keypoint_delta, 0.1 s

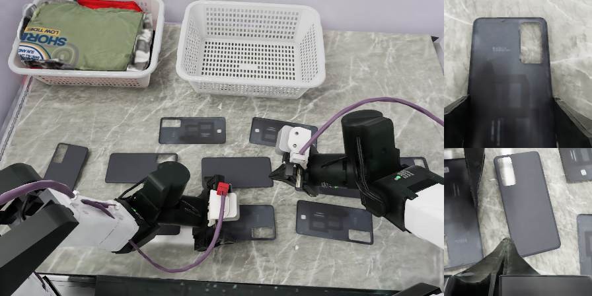R 106 588 243, -86 47 22, 18 -14 97, 1. L 25 683 177, 91 41 0, 0 0 -100, 76. Camera 702, 0 89 46, 100 0 0

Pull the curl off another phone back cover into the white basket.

R494480534511507532514509522 L500500499500500489500500509
